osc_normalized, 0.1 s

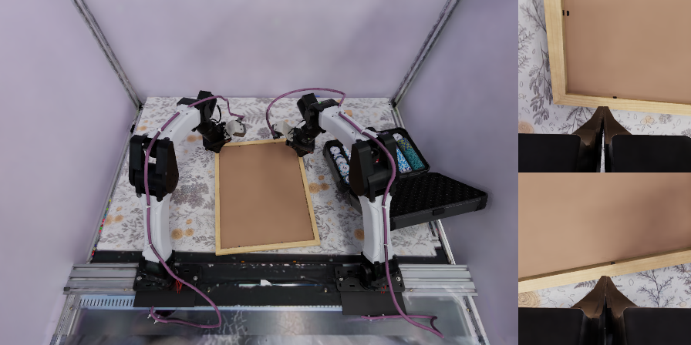R 431 -124 52, 5 38 -93, 99 -11 1, 0. L 450 181 56, 10 -37 -92, -99 -17 -4, 0. Camera -121 11 854, 51 2 -86, 0 -100 -2

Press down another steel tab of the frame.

[0.006, 0.001, -0.020, 0.003, 0.003, 0.013, 1.00, 0.001, 0.001, 0.002, 0.000, 0.000, 0.000, 1.00]
